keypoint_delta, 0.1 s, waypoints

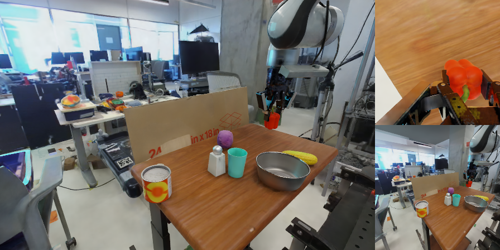R 293 197 608, -2 100 1, -96 -1 -26, 41. Camera 293, 0 34 94, 100 1 0

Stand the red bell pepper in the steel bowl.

R476467416466498486542500508
